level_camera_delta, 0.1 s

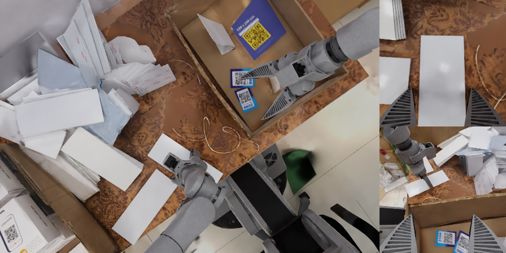R 180 806 131, -52 81 -27, -45 0 89, 114. L -22 1036 -70, -16 98 11, 56 0 83, 112. Camera 1050, 0 100 6, 100 0 0

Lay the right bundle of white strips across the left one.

R500500500500500500501 L498499503501500501501
